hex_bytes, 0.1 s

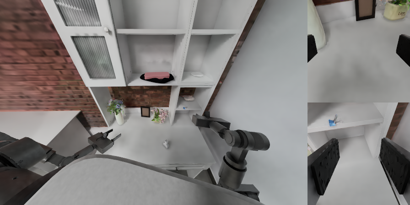R 343 455 442, 17 50 85, 98 0 -19, 45. L -332 662 439, 45 35 82, 87 0 -49, 94. Base. Head 14 37. Camera 803, 0 60 80, 100 0 0

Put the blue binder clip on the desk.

7FC7B28627E07F983988C80080080080080080000A800800800800800
